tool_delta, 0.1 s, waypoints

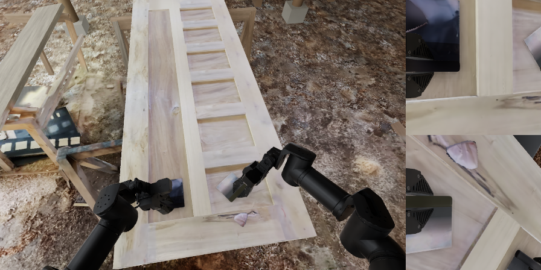R 155 934 310, -36 90 -24, -68 -7 73, 20. L -142 933 252, 37 93 6, 13 1 -99, 20. Camera 943, 0 84 55, 100 0 0

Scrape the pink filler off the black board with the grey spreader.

R500500500501500500513 L500500500500500502511
